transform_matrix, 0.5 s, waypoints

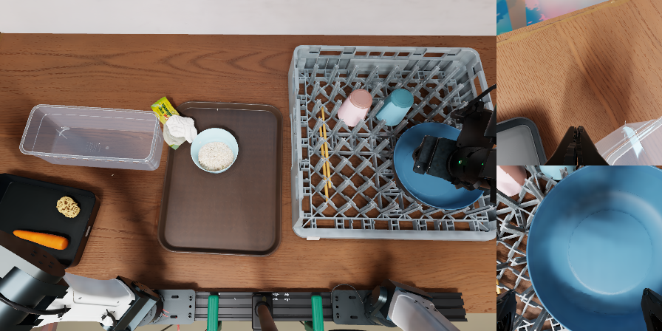R 275 -332 221, 42 -11 -90, -29 -96 -1, 80. L 315 616 164, 53 45 -72, 82 -50 29, 0. Camera 63 34 792, 33 0 -94, 0 -100 0
right matrix: 0.861 -0.287 0.419 0.275 -0.264 -0.958 -0.113 -0.332 0.434 -0.014 -0.901 0.221; gripper: 0.080
left matrix: 0.230 0.816 0.530 0.315 0.736 -0.503 0.454 0.616 0.637 0.286 -0.716 0.164; gripper: 0.000

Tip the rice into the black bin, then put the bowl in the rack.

right matrix: 0.863 -0.305 0.402 0.275 -0.279 -0.952 -0.123 -0.335 0.420 -0.006 -0.907 0.217
left matrix: -0.055 0.653 0.755 0.274 0.557 -0.608 0.566 0.578 0.829 0.452 -0.330 0.118
